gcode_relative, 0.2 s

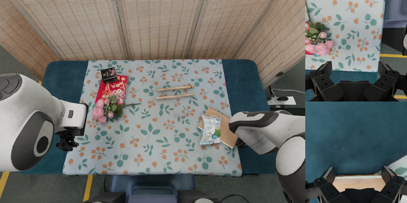R 353 -499 10, 1 1 -100, -82 57 0, 84. L 334 248 311, -1 2 -100, -100 2 1, 85. Camera 194 -26 878, 41 0 -91, -3 -100 -1

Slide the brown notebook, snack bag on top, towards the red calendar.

T1 G91 G1 X8.8 Y14.6 Z0.2 A0.1 B0.1 C-0.6 S84.5
